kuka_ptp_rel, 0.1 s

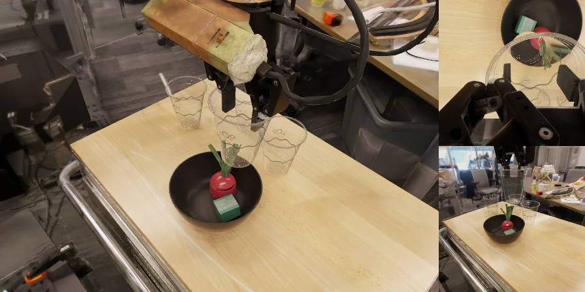R joints -1 -14 -9 -122 -2 110 -11, 480 -96 249, 3 1 -100, -3 100 1, 54. Camera 211 -345 542, 48 53 -70, 74 -67 0

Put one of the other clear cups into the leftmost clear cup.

PTP_REL {A1 1.22, A2 1.62, A3 1.53, A4 1.67, A5 0.58, A6 -0.14, A7 2.47}
GRIP(54.3)
